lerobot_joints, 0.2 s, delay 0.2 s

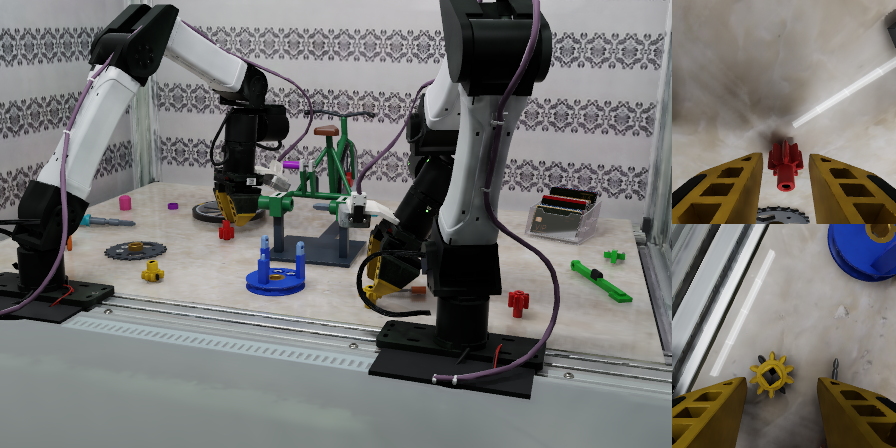R joints 23 68 30 -49 -30 -91, 117 -168 39, -15 46 -87, 91 40 5, 48. L joints -22 123 96 -68 0 18, 361 164 39, -9 5 -99, -63 -78 1, 29. Camera -865 -412 398, 92 29 -27, 30 -95 1
{"right_j1.pos": 23.3, "right_j2.pos": 68.0, "right_j3.pos": 29.6, "right_j4.pos": -49.0, "right_j5.pos": -29.7, "right_j6.pos": -91.0, "right_grip.pos": 52, "left_j1.pos": -21.9, "left_j2.pos": 123.5, "left_j3.pos": 96.3, "left_j4.pos": -67.9, "left_j5.pos": -0.2, "left_j6.pos": 18.1, "left_grip.pos": 31}

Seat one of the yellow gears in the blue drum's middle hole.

{"right_j1.pos": 25.3, "right_j2.pos": 69.8, "right_j3.pos": 27.3, "right_j4.pos": -45.9, "right_j5.pos": -30.1, "right_j6.pos": -88.5, "right_grip.pos": 53, "left_j1.pos": -21.8, "left_j2.pos": 123.1, "left_j3.pos": 94.7, "left_j4.pos": -69.6, "left_j5.pos": -1.8, "left_j6.pos": 18.1, "left_grip.pos": 31}
